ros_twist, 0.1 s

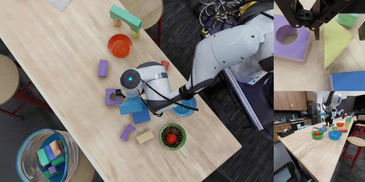R 582 -131 45, -2 -2 -100, -94 34 1, 70. Camera 668 71 1243, -9 -17 -98, -88 47 0

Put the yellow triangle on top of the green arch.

twist: {linear: {x: 0.000, y: 0.000, z: 0.000}, angular: {x: 0.00, y: 0.00, z: 0.00}}
gripper: {position: 0.070}
